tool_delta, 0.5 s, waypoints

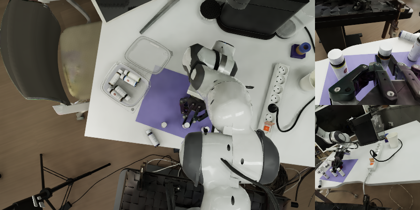R 112 1110 40, -37 47 -81, -91 0 41, 21. Camera 1159, -1 99 10, 100 1 0

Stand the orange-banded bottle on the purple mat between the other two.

R504501497500500500520
